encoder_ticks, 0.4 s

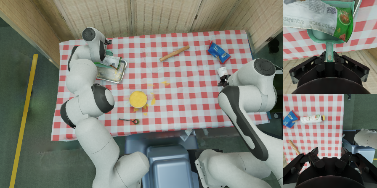R joints 0 -41 -1 -153 0 113 45, 335 -255 305, 1 0 -100, -100 1 -1, 85. L joints 28 52 -24 -83 19 155 146, 808 365 87, 42 -7 -90, 16 99 1, 26. Camera 102 161 1175, 29 -2 -96, -7 -100 0
2046,1584,2039,304,2045,3338,2558,85,2371,2643,1779,1106,2259,3813,3712,26

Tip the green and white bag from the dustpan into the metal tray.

2046,1584,2039,304,2045,3338,2558,85,2464,2575,1716,935,2280,3994,3721,0
